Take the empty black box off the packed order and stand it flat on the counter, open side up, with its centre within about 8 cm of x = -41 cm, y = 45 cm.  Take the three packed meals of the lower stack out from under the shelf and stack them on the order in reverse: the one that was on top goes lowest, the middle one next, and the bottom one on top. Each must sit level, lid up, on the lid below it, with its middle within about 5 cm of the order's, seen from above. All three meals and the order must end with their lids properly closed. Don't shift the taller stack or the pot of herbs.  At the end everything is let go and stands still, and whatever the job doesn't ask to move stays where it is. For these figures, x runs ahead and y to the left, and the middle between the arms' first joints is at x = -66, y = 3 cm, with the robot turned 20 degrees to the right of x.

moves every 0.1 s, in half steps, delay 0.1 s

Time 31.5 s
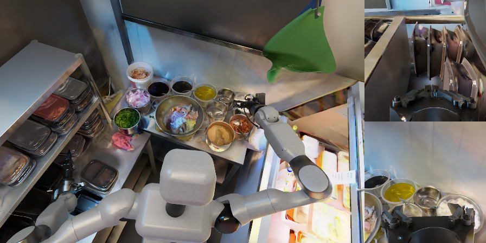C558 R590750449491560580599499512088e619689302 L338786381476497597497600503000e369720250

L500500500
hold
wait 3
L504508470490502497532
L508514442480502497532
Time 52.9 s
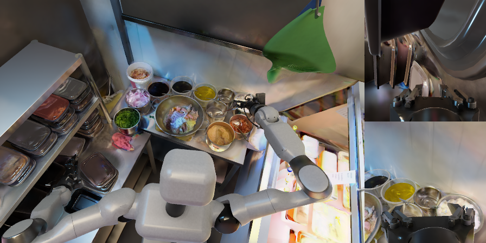C558 R590750449491560580599499512088e619689302 L338812382484541590505591460031e368714255

L493500516
L493498510
L496498506
L496498502
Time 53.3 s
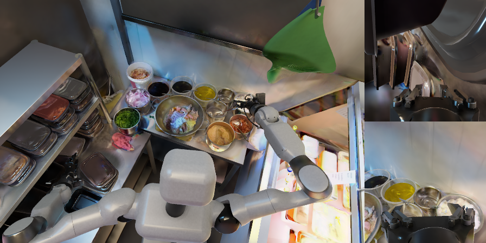C558 R590750449491560580599499512088e619689302 L338813384484540590505591460031e367715257

hold
L496498500
L496498500
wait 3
L500500500500500500468
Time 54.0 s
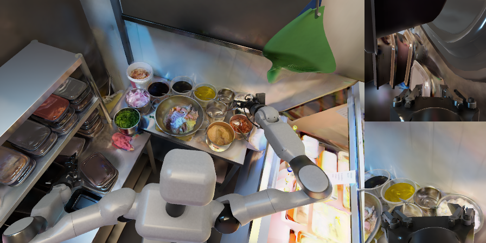C558 R590750449491560580599499512088e619689302 L338813385484540590505591460031e367715257

L500500500500500500468
L500500500500500500479
L500500500500500500479
L500500500500500500479
L500492498504498500490
L500482498510498501490
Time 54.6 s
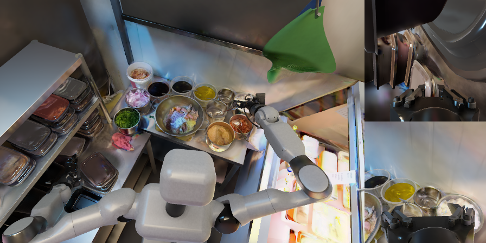C558 R590750449491560580599499512088e619689302 L337812385484540590505592460021e367715256

L500468496518498503490
L502460496522498503483
L503460492524496504491
L502456494526496506492
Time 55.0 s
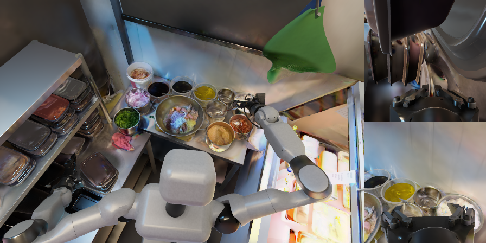C558 R590750449491560580599499512088e619689302 L337805384482528594503596472008e368716254

L502456494526498506493
L502452496526498504494
L500452494526496504494
L498452494526496506494
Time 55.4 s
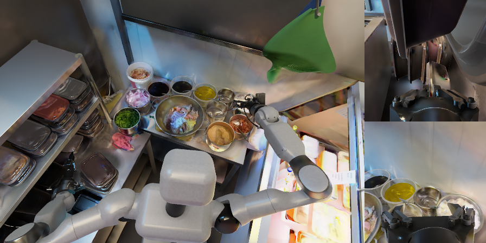C558 R590750449491560580599499512088e619689302 L338796382480510597500600490006e368719252

L500472498516498505494
L498490500
hold
L502494502
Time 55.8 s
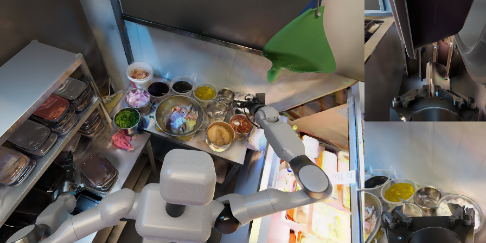C558 R590750449491560580599499512088e619689302 L338792381478501598498600499006e368721251

L502494502
L502494502
L502496502
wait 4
L509484491500504500494
L517470481
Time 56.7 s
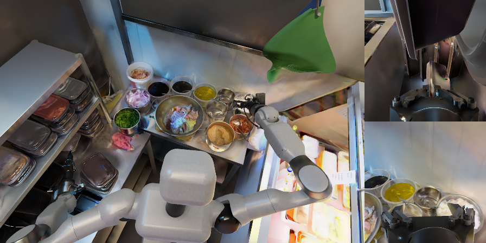C558 R590750449491560580599499512088e619689302 L339790381479500598498600500006e369720250

L527450462500510500494
L539436450500516500494
L546428441502518502494
L554428435502522500494
